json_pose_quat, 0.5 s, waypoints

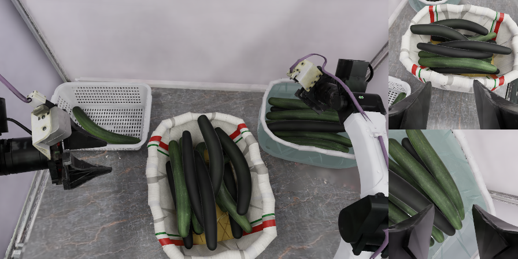R 568 -361 222, 73 9 -67, 59 -58 56, 49. L 279 190 414, 29 -90 -32, -95 -31 2, 53. Camera 70 20 888, 49 -1 -87, 0 -100 1
{"right": {"position": [0.568, -0.361, 0.222], "rotation": [0.144, 0.806, 0.434, 0.377], "gripper": 0.049}, "left": {"position": [0.279, 0.190, 0.414], "rotation": [0.349, 0.660, -0.471, 0.470], "gripper": 0.053}}

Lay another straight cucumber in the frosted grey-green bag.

{"right": {"position": [0.541, -0.349, 0.244], "rotation": [0.141, 0.859, 0.324, 0.370]}, "left": {"position": [0.279, 0.190, 0.413], "rotation": [0.349, 0.661, -0.471, 0.469]}}
